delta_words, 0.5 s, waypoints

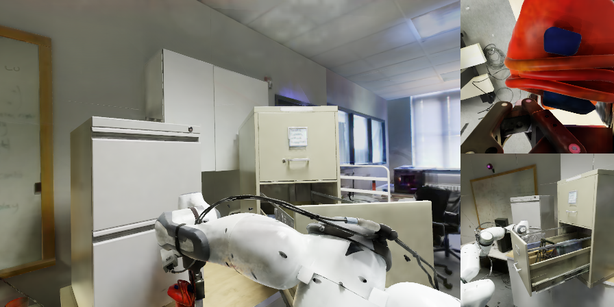R -119 458 729, 5 100 0, -34 1 94, 58. Camera 555, 0 -2 100, 100 3 0

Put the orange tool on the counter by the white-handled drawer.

R right 2 down 21 away 6 tipaway 1 cw 1 close 41
